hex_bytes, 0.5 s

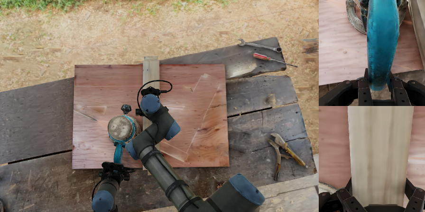R -36 1420 208, -1 100 1, 100 1 2, 84. L -190 1379 -44, 4 92 40, 99 1 -13, 31. Camera 1457, 0 98 17, 100 0 0

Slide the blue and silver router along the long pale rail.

7FC8067618008008000007BC8357C781D7FE7B9C4E
